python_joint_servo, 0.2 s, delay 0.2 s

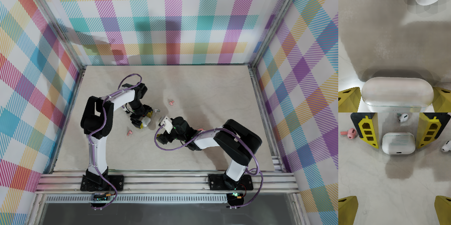R joints 49 99 34 31 -7 -4, 261 25 46, 45 70 -55, 84 -54 0, 75. L joints -22 121 87 -60 17 -79, 329 120 14, -19 -23 -95, 85 -53 -4, 70. Camera -150 -24 942, 50 1 -87, 0 -100 -1
right.servo_j([0.853, 1.734, 0.597, 0.549, -0.131, -0.067])
right.gripper.move(0.075)
left.servo_j([-0.391, 2.119, 1.512, -1.042, 0.289, -1.383])
left.gripper.move(0.070)

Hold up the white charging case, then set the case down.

right.servo_j([0.856, 1.841, 0.824, 0.427, -0.128, -0.065])
right.gripper.move(0.076)
left.servo_j([-0.388, 2.100, 1.530, -1.073, 0.277, -1.380])
left.gripper.move(0.076)
